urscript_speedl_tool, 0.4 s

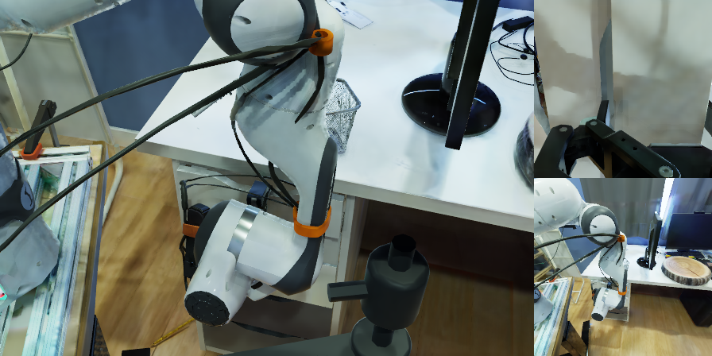R -4 822 808, 24 33 91, 9 -94 32, 87. Camera 708, 0 68 73, 100 0 0

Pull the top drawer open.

speedl(in_tool([0.001, -0.058, -0.135, 0.57, 0.00, 0.00]), a=5)
rq_move(0)
